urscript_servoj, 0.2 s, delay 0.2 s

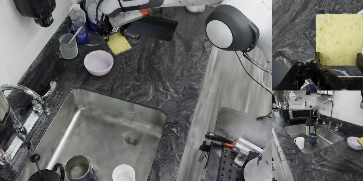R joints -26 37 -2 -83 3 122 10, 652 -327 109, 5 1 -100, 64 77 4, 64. Camera 287 509 942, 19 -58 -79, -95 -31 0
servoj([-0.4534, 0.6449, -0.0269, -1.4430, 0.0440, 2.1283, 0.1686])
rq_move(70)

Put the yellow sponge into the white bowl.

servoj([-0.2759, 0.5345, -0.0626, -1.7668, -0.1292, 2.7071, 0.2866])
rq_move(184)
